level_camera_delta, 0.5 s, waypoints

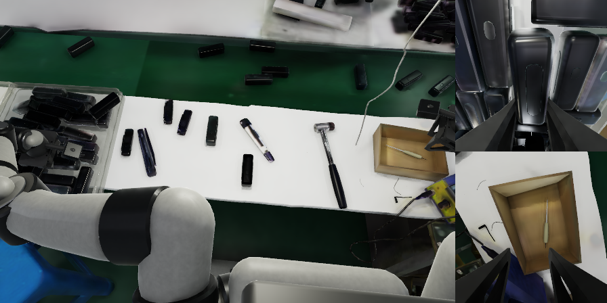R 534 723 392, -18 98 10, 42 -1 91, 44. L -500 808 371, -12 99 1, -8 0 -100, 33. Camera 878, 0 90 45, 100 0 0

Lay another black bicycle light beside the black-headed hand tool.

R500500500500500500501 L492473500500499503485
